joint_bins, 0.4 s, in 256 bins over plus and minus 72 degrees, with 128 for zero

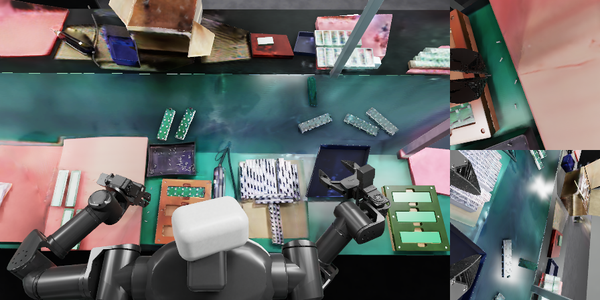R joints 3 -7 -47 -129 31 48 92, 381 -446 237, 77 31 -56, 37 -93 -1, 92. L joints 7 70 -20 -126 158 -18 74, 281 296 73, -6 -14 -99, 92 -38 0, 4. Camera 38 -44 1337, 35 0 -94, -2 -100 -1

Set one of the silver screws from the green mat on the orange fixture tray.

128 128 128 128 128 128 128 255 105 125 113 138 113 186 138 0
